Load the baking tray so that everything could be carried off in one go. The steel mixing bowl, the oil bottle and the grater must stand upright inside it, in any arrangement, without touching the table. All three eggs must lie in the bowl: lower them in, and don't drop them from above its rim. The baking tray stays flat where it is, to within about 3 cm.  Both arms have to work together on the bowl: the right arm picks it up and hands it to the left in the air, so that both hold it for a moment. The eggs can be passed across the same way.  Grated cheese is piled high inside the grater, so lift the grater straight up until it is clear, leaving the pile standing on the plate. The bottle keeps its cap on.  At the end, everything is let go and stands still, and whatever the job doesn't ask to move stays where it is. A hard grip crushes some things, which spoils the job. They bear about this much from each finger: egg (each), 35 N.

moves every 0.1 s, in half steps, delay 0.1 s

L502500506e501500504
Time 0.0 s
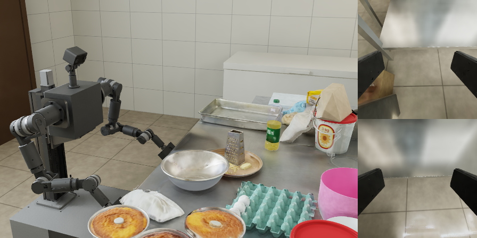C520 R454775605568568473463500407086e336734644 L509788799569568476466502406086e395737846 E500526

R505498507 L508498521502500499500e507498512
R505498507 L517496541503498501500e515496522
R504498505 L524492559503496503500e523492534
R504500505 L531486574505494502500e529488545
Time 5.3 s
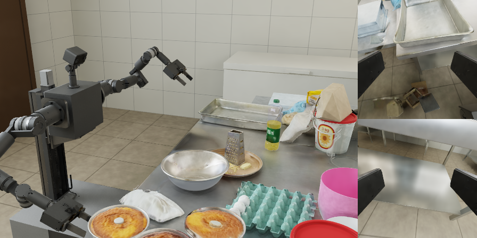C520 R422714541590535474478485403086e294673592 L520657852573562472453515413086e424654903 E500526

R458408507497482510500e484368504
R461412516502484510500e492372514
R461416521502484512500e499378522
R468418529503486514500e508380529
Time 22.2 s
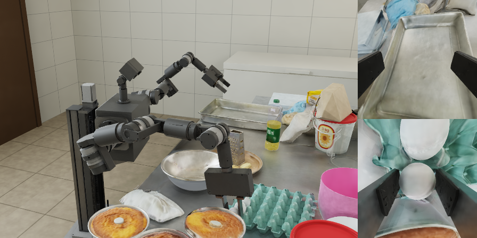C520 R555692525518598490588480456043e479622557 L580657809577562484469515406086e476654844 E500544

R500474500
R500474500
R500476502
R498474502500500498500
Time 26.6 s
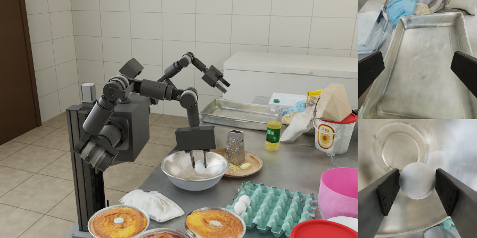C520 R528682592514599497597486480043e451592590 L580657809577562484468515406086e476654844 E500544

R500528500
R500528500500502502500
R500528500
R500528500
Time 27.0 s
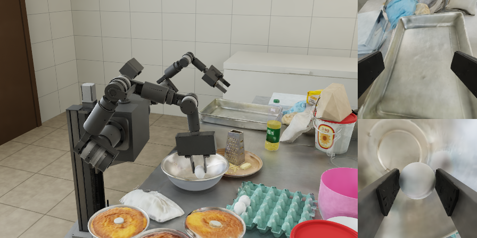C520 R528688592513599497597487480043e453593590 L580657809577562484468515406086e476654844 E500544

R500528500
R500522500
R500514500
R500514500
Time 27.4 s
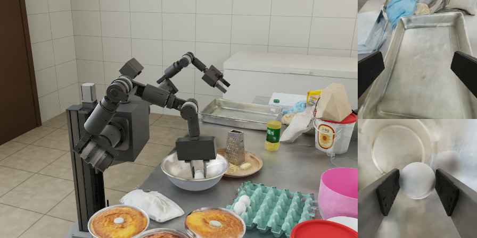C520 R528692592513599497597487479043e454594590 L580657809577562484468515406086e476654844 E500544

R500514500
R500512500
R500508500500500500516
R500504500500500500516
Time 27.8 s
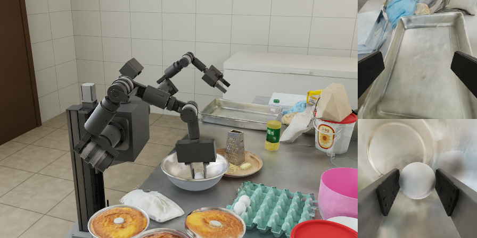C520 R528695592513599497597487479053e454594590 L580657809577562484468515406086e476654844 E500544

R500500500500500500505
hold
hold
hold
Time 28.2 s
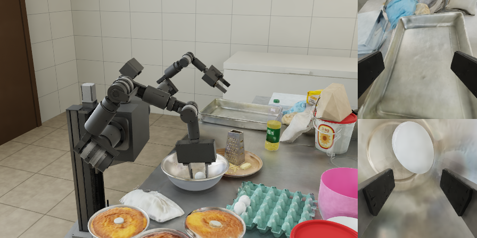C520 R528695592513599497597487479058e454594590 L580657809577562484468515406086e476654844 E500544

R500488500
R500476500
R502474500
R502474500
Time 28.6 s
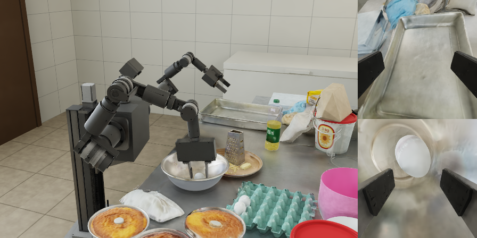C520 R527692592512599497597487479058e454594590 L580657809577562484468515406086e476654844 E500544

R500472500
R500474500
R500476500
R500474500
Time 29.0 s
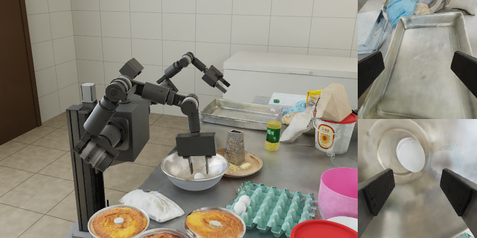C520 R528686592512599497597487479058e453593591 L580657809577562484468515406086e476654844 E500544

R500472500
R500474500
R500474500
R500474500
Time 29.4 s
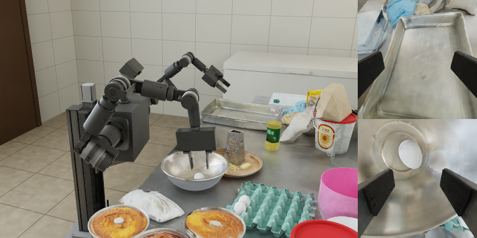C520 R528680592512599497597487479058e452593591 L580657809577562484468515406086e476654844 E500544

R500474500
R500474500
R500474500
R498474500
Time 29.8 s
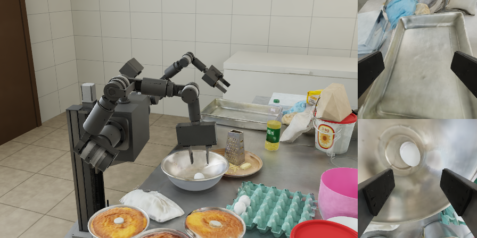C520 R528674592512599497597487479058e451592591 L580657809577562484468515406086e476654844 E500544

R500472500
R500474498
R500488498
hold
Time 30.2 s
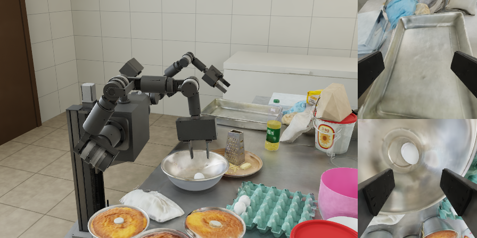C520 R528669592512599497597487479058e451592591 L580657809577562484468515406086e477654844 E500544

hold
hold
R506498497e501500496
R520498486504502497500e514506487
R537498469506504497500e528512477
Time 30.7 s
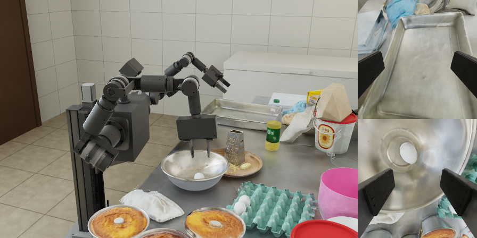C520 R529669591513599497597487479058e453593589 L580657809577562484468515406086e477654844 E500544

R552498452506508497500e545522465
R563502436504510497500e555530457
R567510421504512497500e560540452
R565518409503514495500e560546450
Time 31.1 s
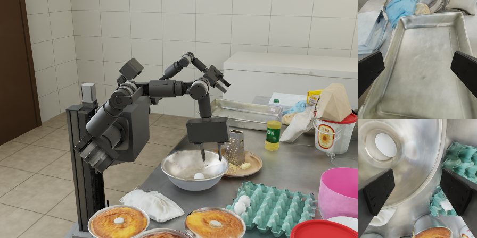C520 R543668577517599500594484471058e463599581 L580657809577562484468515406086e477654844 E500544

R561526397501514496500e558554449
R553532391498514498500e559562446
R541538393496514499500e554566449
R530540399494512499500e543562456
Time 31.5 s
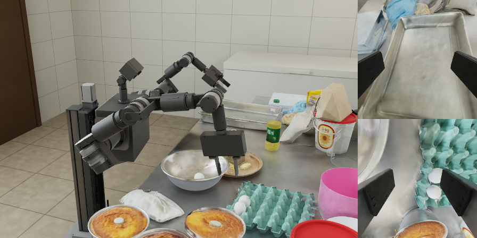C520 R555674554519598497590481462058e475611570 L580657809577562484468515406086e477654844 E500544

R522536409494512501500e537562459
R510534423494510501500e528554464
R506526442494506501500e516536477
R502516465e512524486
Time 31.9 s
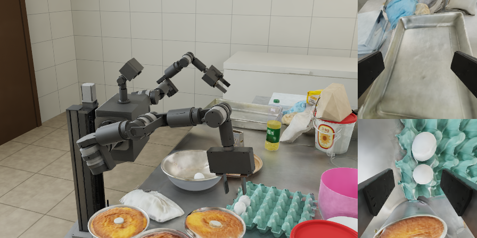C520 R558680538518598491588480456058e481621563 L580657809577562484468515406086e477654844 E500544

R500510488e503510495
hold
hold
hold
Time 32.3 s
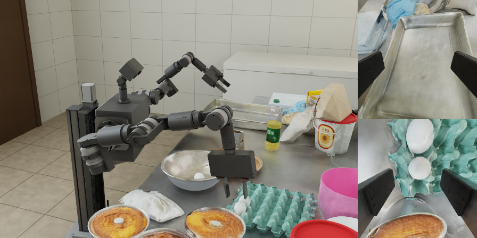C520 R558682536518598491588480456058e482623561 L580657809577562484468515406086e477654844 E500544

hold
R504512497
R509522496500502498500
R511526494
R508520497
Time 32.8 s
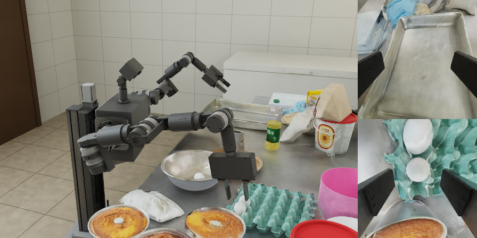C520 R560685536518598491587479456058e482624561 L580657809577562484468515406086e477654844 E500544

R506524497
R506526497
R506528497
R506528497
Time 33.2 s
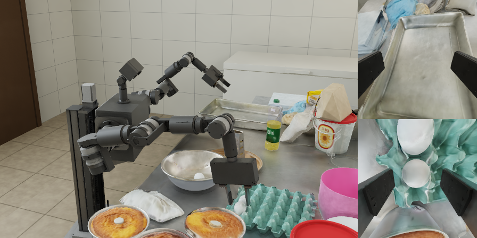C520 R561690535519598490587479456058e482624561 L580657809577562484468515406086e477654844 E500544

R504526497
R502514498500500500495
R500502500500500500495
R500500500500500500493
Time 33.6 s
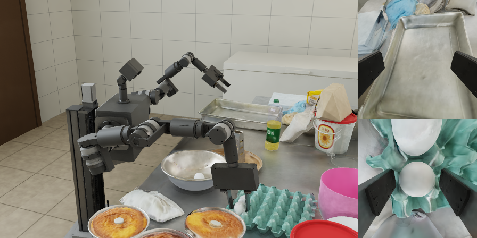C520 R561693535519598491587479456054e483625561 L580657809577562484468515406086e477654844 E500544

R500500500500500500493
R500502500500500500493
R500502500500500500493
R500500500500500500493
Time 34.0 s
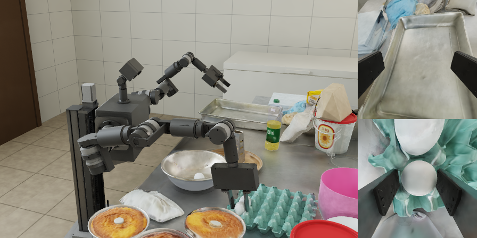C520 R562693535519598491587479456043e483625561 L580657809577562484468515406086e477654844 E500544

R500500500500500500493
R500502500500500500493
R500502500500500500495
R500500500500500500495
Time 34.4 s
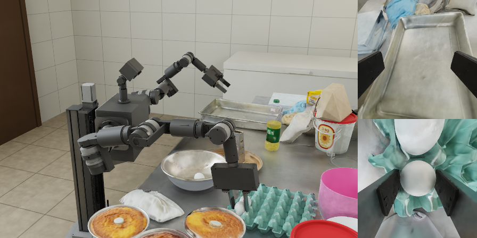C520 R562693535519598490587479456042e483625561 L580657809577562484468515406086e477654844 E500544

R500488500500500500507
R500476500
R500474500
R502474500
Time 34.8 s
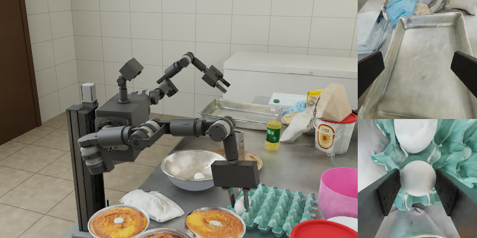C520 R562689534519598490587479455042e484627561 L580657809577562484468515406086e477654844 E500544

R500476500
R498476500
R496478503500500498500
R496476503497500496500
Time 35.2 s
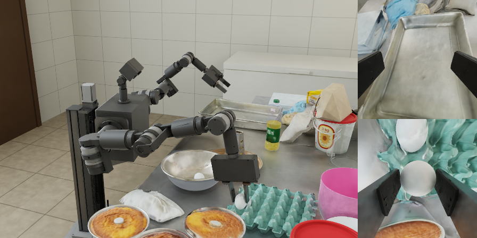C520 R561684534518598491587479455042e485629561 L580657809577562484468515406086e477654844 E500544

R496472503497500494500
R496468503497500492500
R498472500497500492500
R498478500
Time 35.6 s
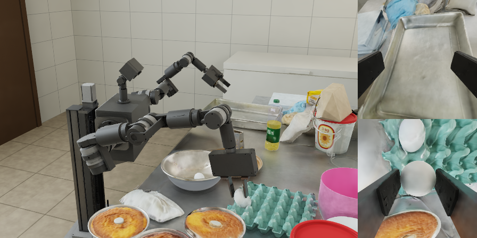C520 R560678535523596488586474456042e480620562 L580657809577562484468515406086e477654844 E500544

R498478502497500496500
R498474502497500494500
R496472503497500492500
R496472501497500492500
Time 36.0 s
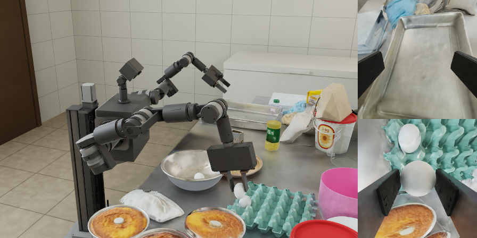C520 R560673535527595486585470457042e476614563 L580657809577562484468515406086e477654844 E500544

R496474503497500494500
R498480500
R500492500
hold
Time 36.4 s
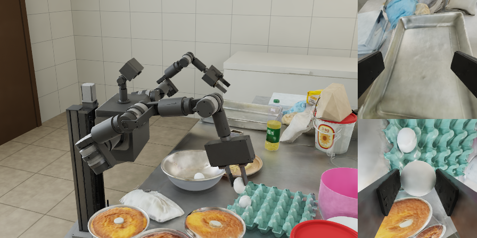C520 R560669535530594485584466457042e473610564 L580657809577562484468515406086e477654844 E500544

hold
hold
R498500511e493492505
R493496538504498499500e487482517
R485492574506496501500e479470530
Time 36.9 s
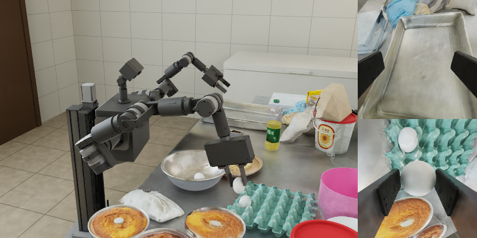C520 R559669539530594486584467457042e471608567 L580657809577562484468515406086e477654844 E500544

R474488602507496505500e471464544
R459490621509496506500e464460557
R445492630509498506500e451454568
R428496629506500509500e442454574
